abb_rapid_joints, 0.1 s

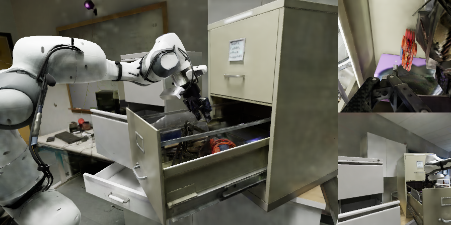R joints 0 -16 -20 -110 -19 115 13, 503 -269 375, 27 -30 -91, 50 86 -13, 60. Camera -168 -551 589, 81 54 -24, 54 -84 -5
MoveAbsJ [-0.1,-16.2,-20.4,-110.1,-19.0,115.5,12.8], vmax, fine, tool0;
g_MoveTo 60.4;

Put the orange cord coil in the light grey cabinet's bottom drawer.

MoveAbsJ [-0.6,-9.5,-22.7,-107.0,-14.8,117.9,14.0], vmax, fine, tool0;
g_MoveTo 60.6;
